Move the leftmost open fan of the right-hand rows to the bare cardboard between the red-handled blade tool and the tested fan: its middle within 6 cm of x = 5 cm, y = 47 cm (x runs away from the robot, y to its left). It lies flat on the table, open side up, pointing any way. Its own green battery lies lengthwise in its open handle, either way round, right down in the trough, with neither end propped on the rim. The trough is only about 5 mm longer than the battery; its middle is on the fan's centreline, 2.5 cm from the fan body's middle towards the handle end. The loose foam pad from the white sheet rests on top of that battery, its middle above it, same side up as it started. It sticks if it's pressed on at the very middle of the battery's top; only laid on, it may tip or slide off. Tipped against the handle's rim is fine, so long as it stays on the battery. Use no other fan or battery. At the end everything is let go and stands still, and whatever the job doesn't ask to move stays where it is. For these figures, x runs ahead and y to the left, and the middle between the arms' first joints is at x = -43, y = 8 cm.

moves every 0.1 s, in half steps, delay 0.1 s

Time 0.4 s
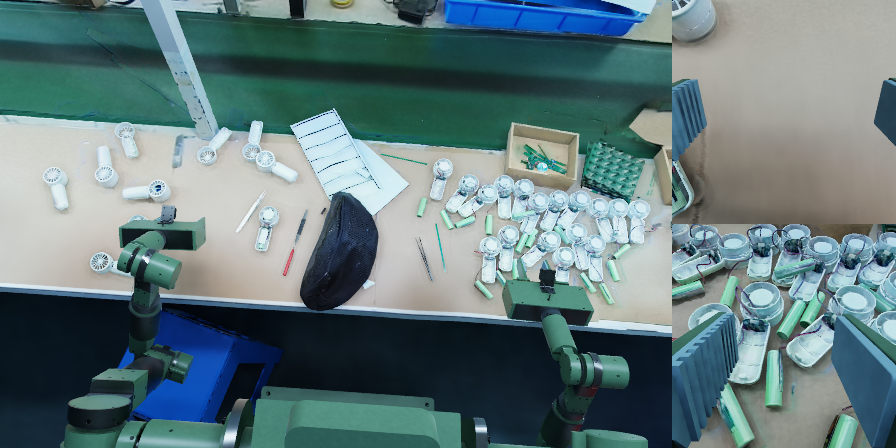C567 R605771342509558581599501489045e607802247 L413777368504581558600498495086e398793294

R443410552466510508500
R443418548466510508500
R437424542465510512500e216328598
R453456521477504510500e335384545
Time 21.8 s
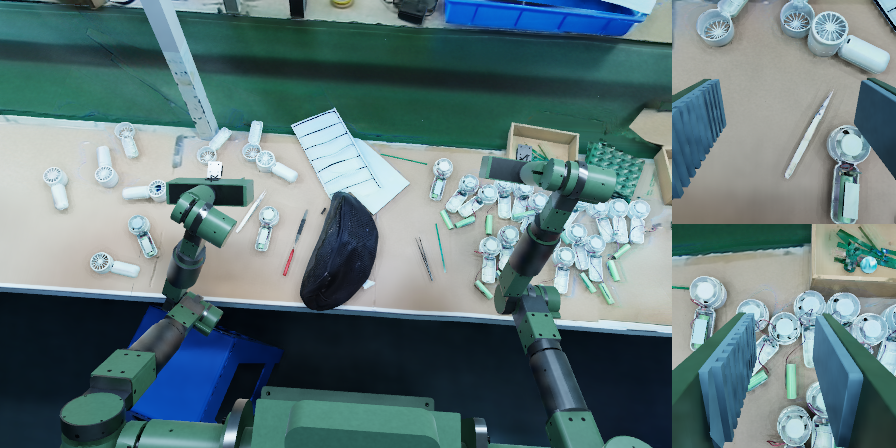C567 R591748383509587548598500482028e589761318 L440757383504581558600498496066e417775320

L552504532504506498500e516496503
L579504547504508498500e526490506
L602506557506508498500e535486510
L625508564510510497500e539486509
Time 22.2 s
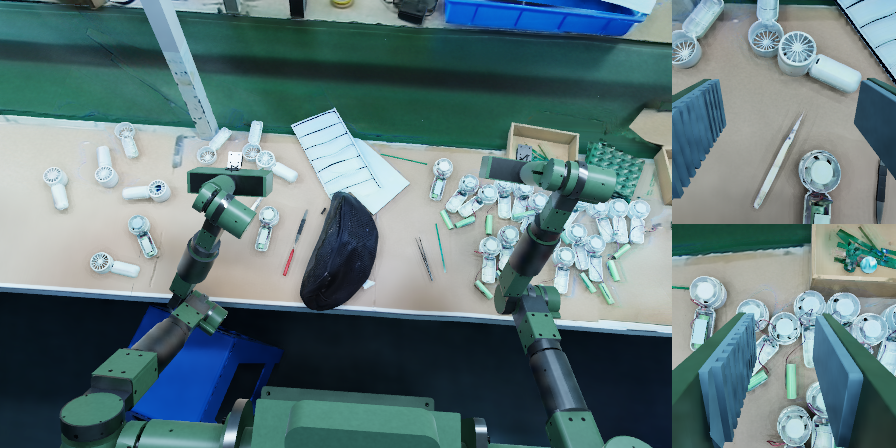C567 R591748383509587548598500482028e589761318 L453758391508580560600497492066e421774321

L643514564512512497500e545484509
L657518561512514497500e549480507
L668522555514516497500e553478508
L678528546516518495500e555476506
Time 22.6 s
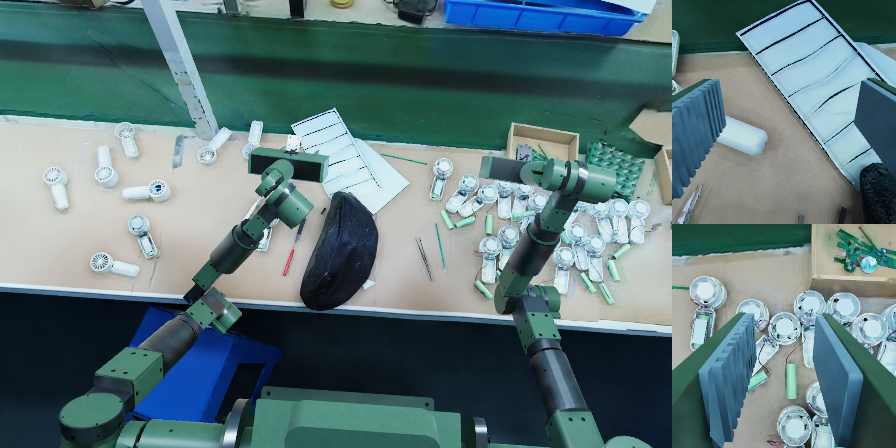C567 R591748383509587548598500482028e589761318 L485762405515574566598496482066e431770323

L679532536516518497500e554474504
L676534524514520497500e556470504
L669536512514520497500e554470502
L659534503516520497500e552472500
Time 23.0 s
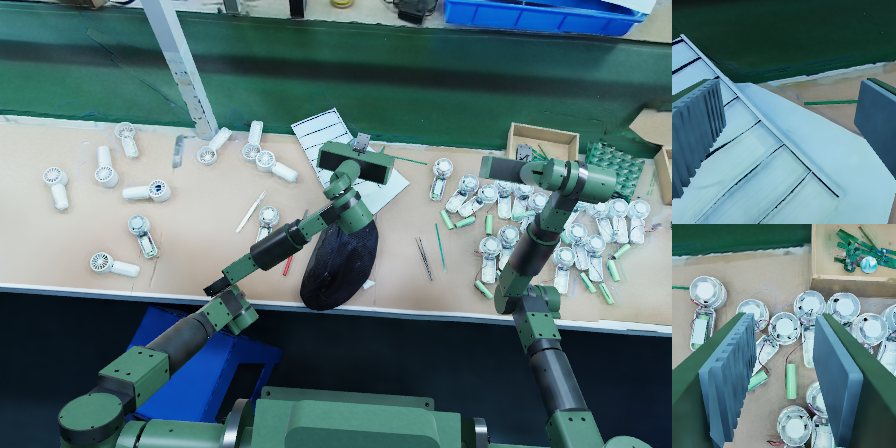C567 R591748383509587548598500482028e589761318 L528771413528565571594496466066e444764324

L644536496516522499500e548474499
L626536493514520499500e544474497
L607532489512518499500e540476497
L587526488510516499500e534480496
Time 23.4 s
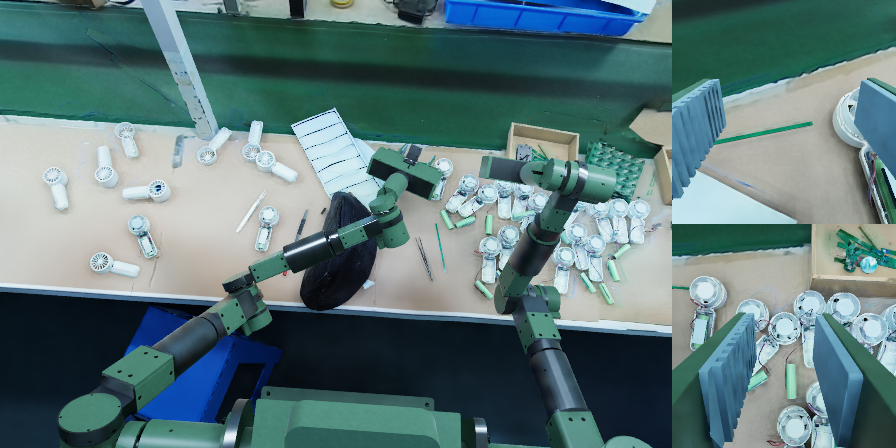C567 R591748383509587548598500482028e589761318 L553778412539557572589499454066e452759324

L569522489508514499500e528482496
L549516491506510500500e520488497
L528506494502506500500e510494499
L510502497e502498500
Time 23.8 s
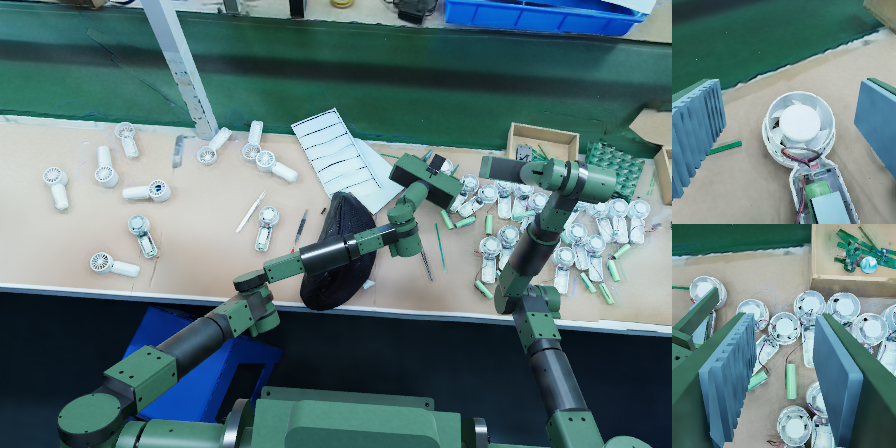C567 R591748383509587548598500482028e589761318 L566782410545554571584501446066e458756323

hold
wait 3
L504510504
L505522508
L505526508e517516479
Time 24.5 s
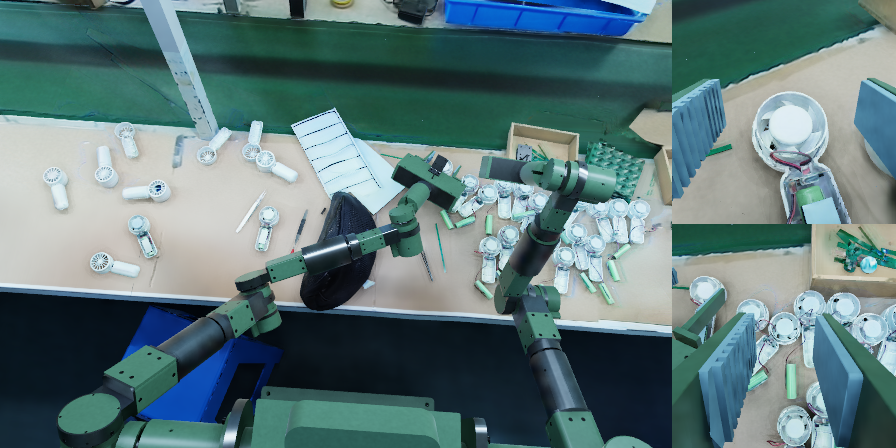C567 R591748383509587548598500482028e589761318 L567783410546554571584501445066e459755322

L504516506e516518477
L506520502
L506524504
L504522502
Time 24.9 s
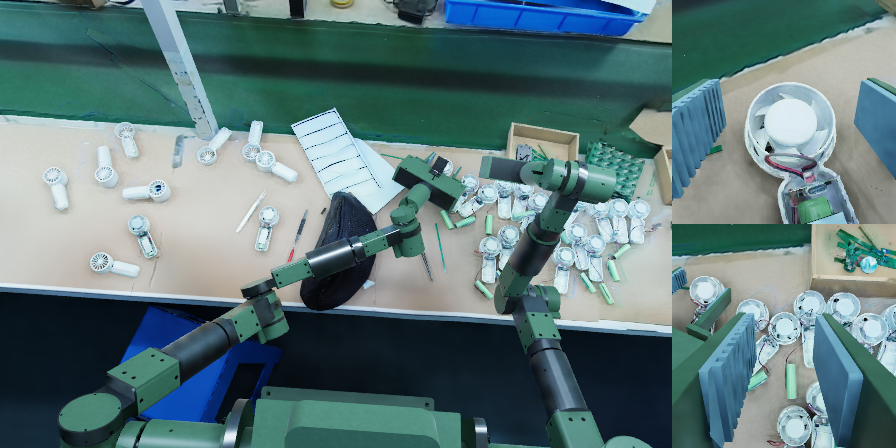C567 R591748383509587548598500482028e589761318 L568788411546553571584501445066e462757319

L502514502
L502510502e507510487
L502506500500500500466e505510490
L502502498500500498466
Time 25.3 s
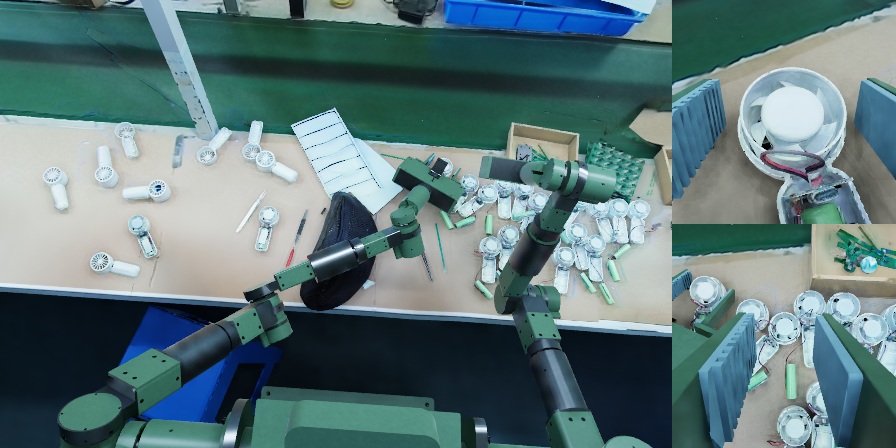C567 R591748383509587548598500482028e589761318 L569790412546553571584501445058e463758318

L500500500500500500482
L500500500500500500485
L500500500500500500485
L500500500500500500485
L500478502
L500460500
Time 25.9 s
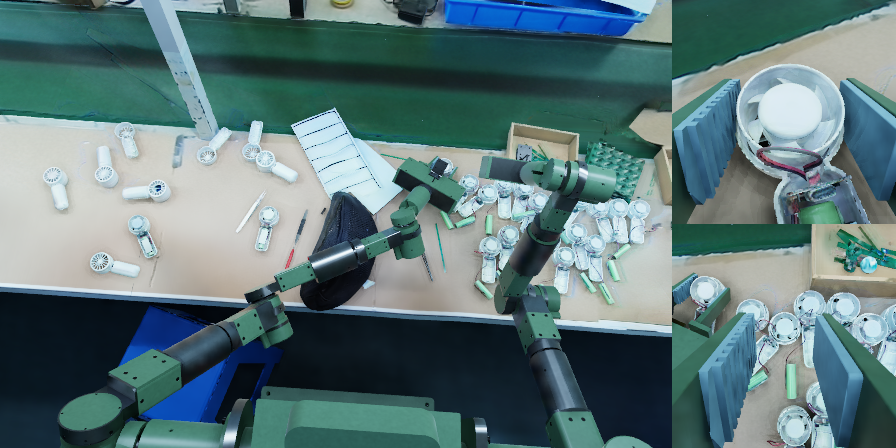C567 R591748383509587548598500482028e589761318 L569791412546554571584501445047e463758318

L479436493
L459418487
L451412485
L451414485
